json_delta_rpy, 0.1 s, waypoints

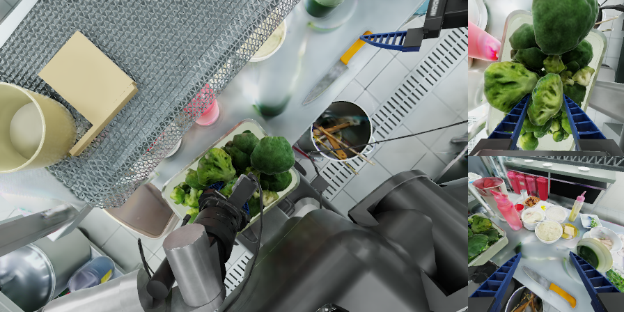R 234 -509 289, 70 40 -59, 49 -87 0, 102. L 179 -29 140, 2 -31 -95, -99 -14 3, 65. Camera 255 -118 752, -2 1 -100, -74 -67 1

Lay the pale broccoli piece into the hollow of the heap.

{"left": {"position": {"x": -1.0, "y": -0.8, "z": -9.3}, "rotation": {"roll": -0.1, "pitch": 0.2, "yaw": -0.1}, "grip": 0.57}}
